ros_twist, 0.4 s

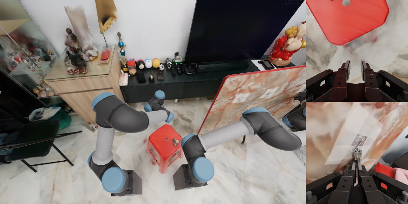R 405 -1179 458, 66 -71 -25, -50 -66 56, 3. L 509 -68 204, 0 0 -100, -6 100 0, 22. Camera -91 23 1173, 62 -4 -79, -9 -100 -3

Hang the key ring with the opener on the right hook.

right_twist: {linear: {x: -0.001, y: 0.000, z: 0.012}, angular: {x: -0.01, y: 0.00, z: 0.00}}
right_gripper: {position: 0.017}
left_twist: {linear: {x: -0.014, y: -0.009, z: -0.012}, angular: {x: 0.00, y: 0.00, z: 0.00}}
left_gripper: {position: 0.022}
